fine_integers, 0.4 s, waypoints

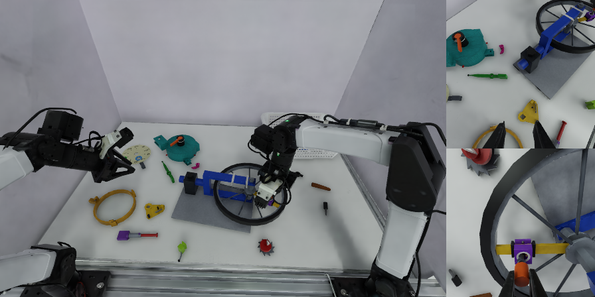R 250 -154 113, -1 0 -100, 57 82 -1, 14. L 250 282 212, 44 -59 -67, -81 -59 -1, 22. Camera -174 11 666, 75 0 -66, 2 -100 2
24987,-15353,11321,-9348,-29877,55,1426,25015,28225,21160,22996,-11811,10230,2207

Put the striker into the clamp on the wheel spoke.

25072,-15215,11017,-9259,-29968,35,0,25010,28231,21146,23001,-11810,10226,2196
